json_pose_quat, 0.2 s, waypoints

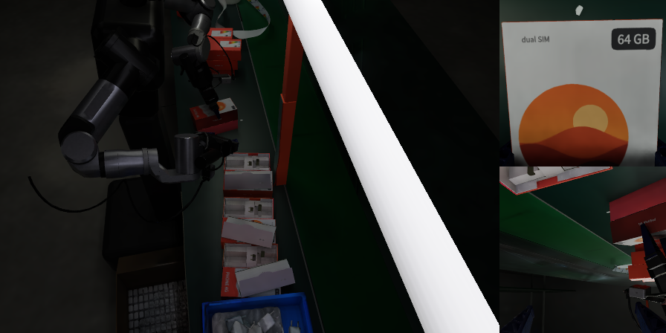R 234 -253 247, 40 68 -62, -87 50 -1, 79. L 226 53 87, 30 -7 -95, 21 -97 14, 91. Camera 181 -1111 1177, 10 61 -78, 99 -16 0
{"right": {"position": [0.234, -0.253, 0.247], "rotation": [0.381, -0.450, 0.778, 0.217], "gripper": 0.079}, "left": {"position": [0.226, 0.053, 0.087], "rotation": [0.053, 0.981, 0.114, 0.146], "gripper": 0.091}}

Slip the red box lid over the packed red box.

{"right": {"position": [0.235, -0.254, 0.248], "rotation": [0.380, -0.453, 0.777, 0.216], "gripper": 0.080}, "left": {"position": [0.229, 0.041, 0.084], "rotation": [0.000, 0.984, 0.104, 0.142], "gripper": 0.072}}
